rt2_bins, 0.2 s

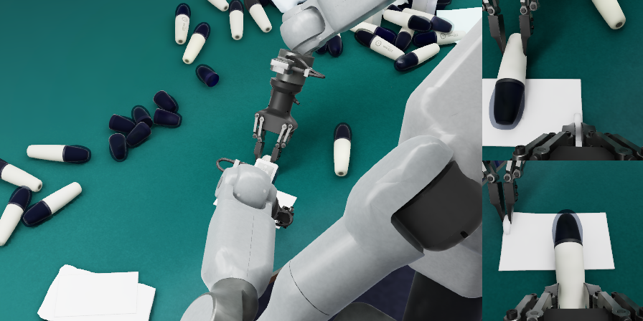R 472 -122 26, -11 57 -81, 98 20 0, 29. L 364 -35 17, 11 -58 -81, -98 -20 1, 9. Camera -189 830 1262, 42 -55 -73, -80 -60 0

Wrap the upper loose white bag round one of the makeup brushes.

0 129 128 127 128 128 128 255 131 129 141 128 128 128 255
